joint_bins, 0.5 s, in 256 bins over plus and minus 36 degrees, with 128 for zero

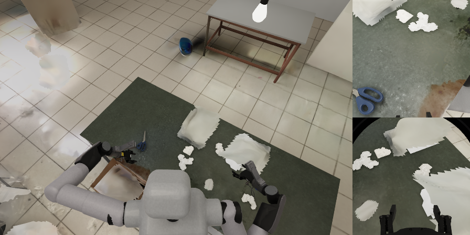R joints -43 21 55 -118 8 24 70, 272 -401 205, 69 36 -63, 49 -87 3, 70. L joints -86 72 121 -91 -42 2 -47, 383 277 123, 11 -54 -84, -98 -20 0, 48. Camera -84 -12 1394, 53 0 -85, -1 -100 0

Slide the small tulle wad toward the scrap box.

122 194 35 138 88 105 106 255 128 128 128 128 128 128 128 173
